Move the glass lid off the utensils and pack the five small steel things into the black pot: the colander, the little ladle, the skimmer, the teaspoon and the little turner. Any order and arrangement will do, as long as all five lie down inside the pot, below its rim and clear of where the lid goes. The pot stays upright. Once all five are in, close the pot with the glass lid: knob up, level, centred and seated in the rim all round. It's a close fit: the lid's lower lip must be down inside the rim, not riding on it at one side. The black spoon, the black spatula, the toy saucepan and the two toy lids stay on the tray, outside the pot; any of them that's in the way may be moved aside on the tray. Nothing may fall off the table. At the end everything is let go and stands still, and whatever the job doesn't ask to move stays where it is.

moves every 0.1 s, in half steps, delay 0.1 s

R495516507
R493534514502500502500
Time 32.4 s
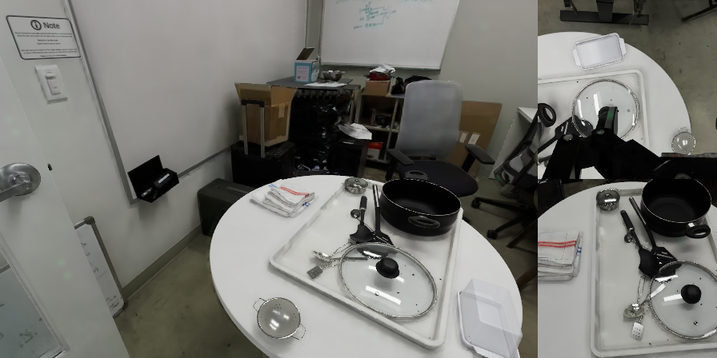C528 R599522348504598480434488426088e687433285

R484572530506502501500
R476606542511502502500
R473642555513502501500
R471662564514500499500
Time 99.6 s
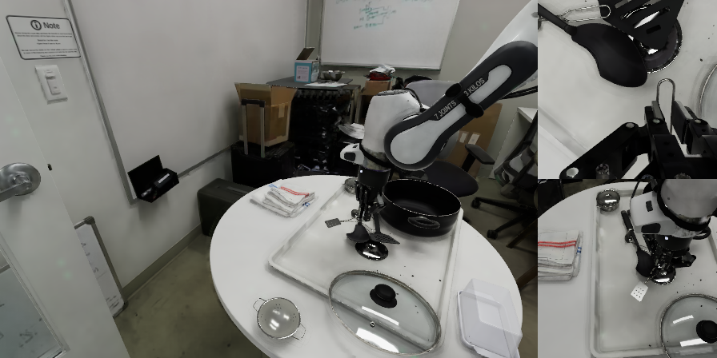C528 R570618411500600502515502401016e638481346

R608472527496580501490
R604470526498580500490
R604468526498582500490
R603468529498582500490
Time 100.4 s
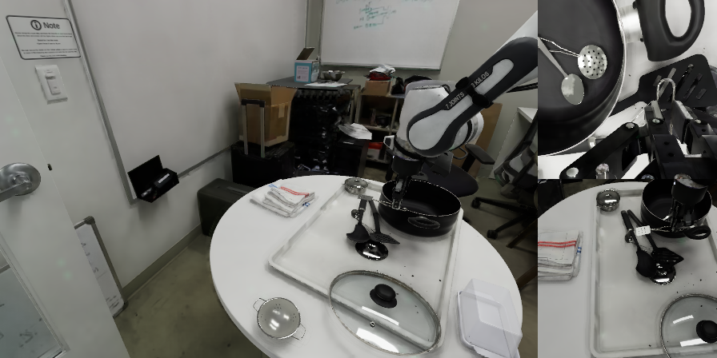C528 R599618427501600501439502421016e644478348

R596470528498582502490
R594472526498582502490
R594472526497582503490
R592474527497582505490
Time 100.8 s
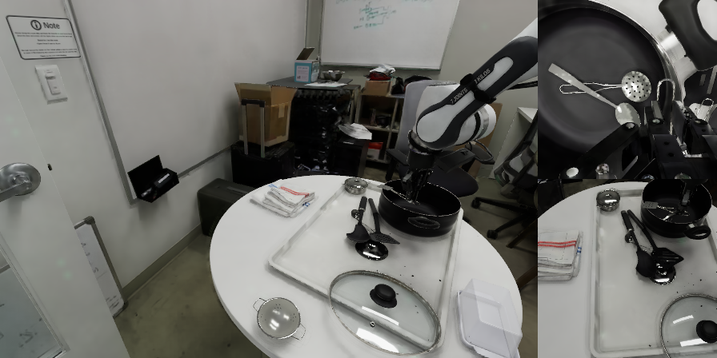C528 R612617434502600501416502447016e646477350

R590486525497578505490
R583496525495574505490
R567532518495562503490
R550564514495550503490
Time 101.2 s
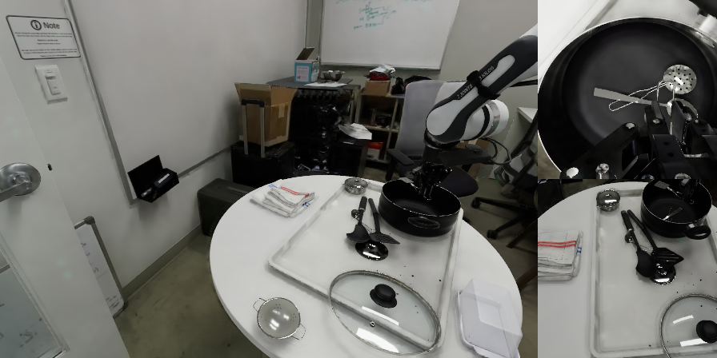C528 R628616441501600502401501487016e649478352

R526594507497532503490
R507612505497520503490
R495608503498510502490
R489596505499506504490
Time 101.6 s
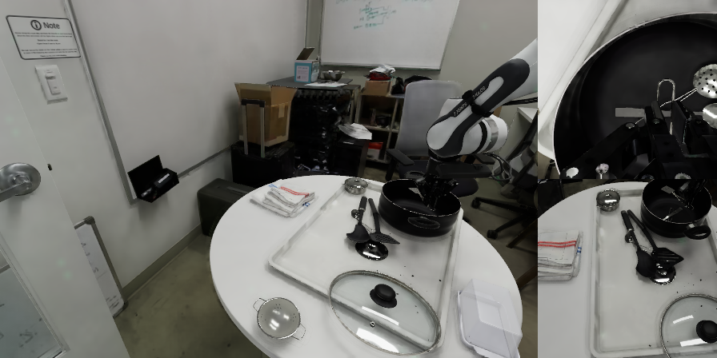C528 R634630442502600500400502502016e649487356

R485570507499506506490
R488548509499506506490
R488532511499506506490
R490526508499504506490
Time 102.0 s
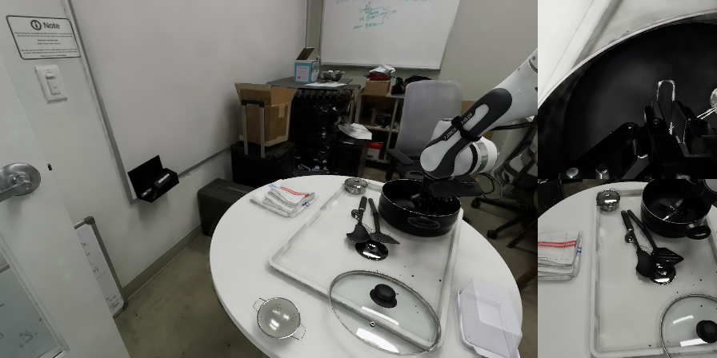C528 R634642442503600500400503503016e648497359

R489522506499504506490
R490520502499504506490
R490510502499504506521
R490502502499504506521
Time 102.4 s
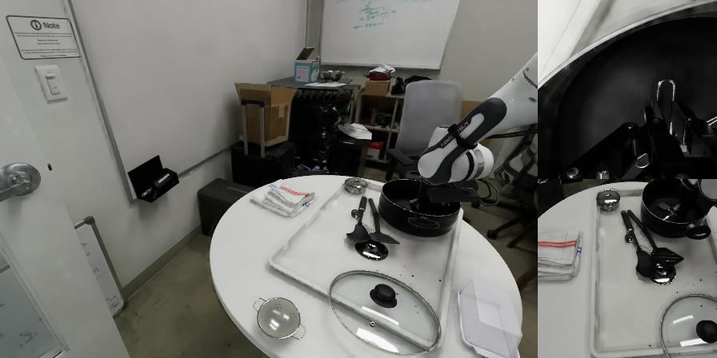C528 R633648442503600501400503502016e648502360

R490494502497506507521
R492492500497506507512
R492490500497506507500
R493490497497504507500
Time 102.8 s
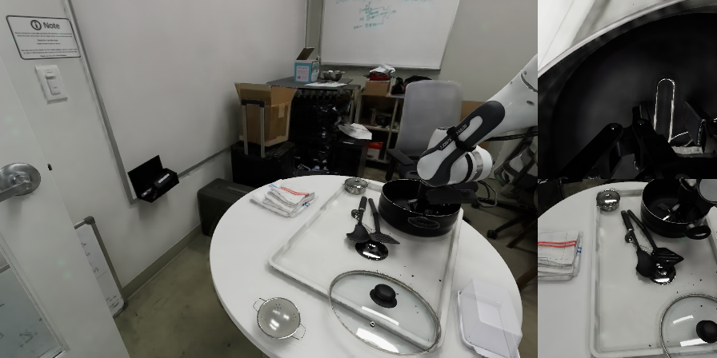C528 R633649443502600501400502503036e648503360

R493490497497504505500
R497490495
R499490494
R498492492
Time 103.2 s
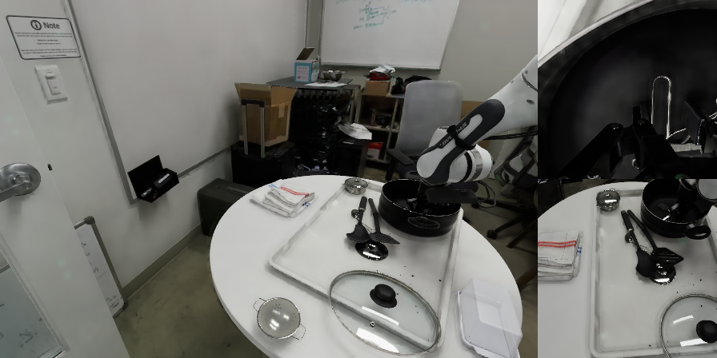C528 R632648444500600501400500505036e649503360

R498492492
R500492492
R503494493
R505496493
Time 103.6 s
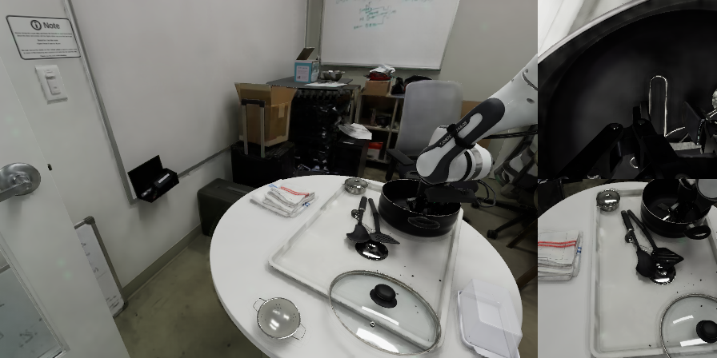C528 R632648443500600501400500506036e649503360

R505498493
R505500495
R503500495
R503500497
